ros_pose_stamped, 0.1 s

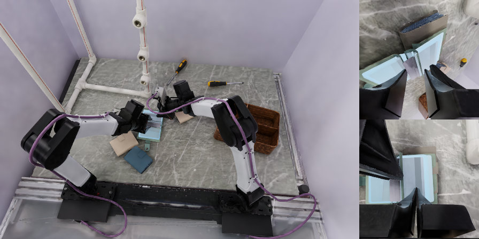R 362 76 50, 6 86 -51, 100 -7 -1, 0. L 317 118 47, 59 -10 -80, 78 -18 59, 34. Camera -180 -46 910, 52 2 -85, 7 -100 2
right_pose: {position: {x: 0.3618, y: 0.0763, z: 0.0497}, orientation: {x: -0.636, y: -0.591, z: -0.361, w: 0.341}}
right_gripper: {position: 0.0000}
left_pose: {position: {x: 0.3174, y: 0.1181, z: 0.0466}, orientation: {x: 0.739, y: 0.596, z: 0.207, w: 0.236}}
left_gripper: {position: 0.0335}

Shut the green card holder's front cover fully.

right_pose: {position: {x: 0.3594, y: 0.0770, z: 0.0497}, orientation: {x: -0.637, y: -0.591, z: -0.357, w: 0.342}}
left_pose: {position: {x: 0.3272, y: 0.1147, z: 0.0454}, orientation: {x: 0.737, y: 0.596, z: 0.205, w: 0.244}}
left_gripper: {position: 0.0337}
